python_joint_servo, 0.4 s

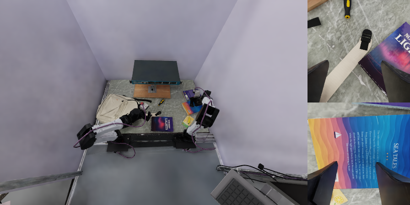R joints -30 96 63 -34 -23 -41, 331 -440 78, 51 17 -84, 28 -96 -2, 61. L joints -55 59 28 9 -9 -10, 207 39 152, 64 -66 -38, -69 -72 10, 84. Camera -180 12 975, 51 -3 -86, -2 -100 3
right.servo_j([-0.520, 1.670, 1.091, -0.587, -0.408, -0.707])
right.gripper.move(0.061)
left.servo_j([-0.969, 1.038, 0.487, 0.152, -0.160, -0.169])
left.gripper.move(0.084)

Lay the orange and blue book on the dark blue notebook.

right.gripper.move(0.060)
left.servo_j([-0.924, 1.063, 0.522, 0.099, -0.106, -0.312])
